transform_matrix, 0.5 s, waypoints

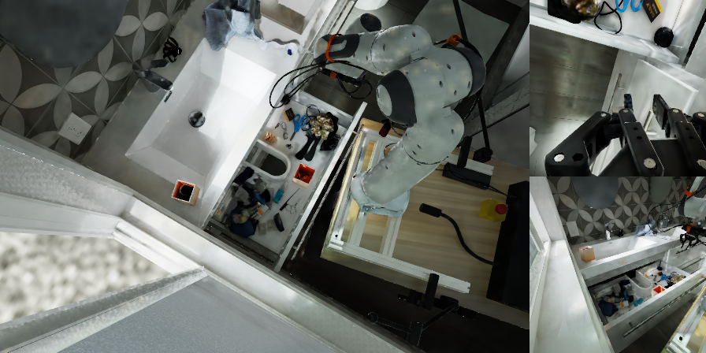R 301 -379 -31, 23 0 -97, 97 11 23, 29. Camera 303 345 1194, 7 -20 -98, -94 -33 0
matrix: -0.103 0.968 0.230 0.301 0.994 0.107 -0.005 -0.379 -0.029 0.228 -0.973 -0.031; gripper: 0.029

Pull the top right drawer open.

matrix: 0.166 0.712 0.683 0.327 0.986 -0.120 -0.114 -0.535 0.001 0.692 -0.722 -0.093; gripper: 0.030
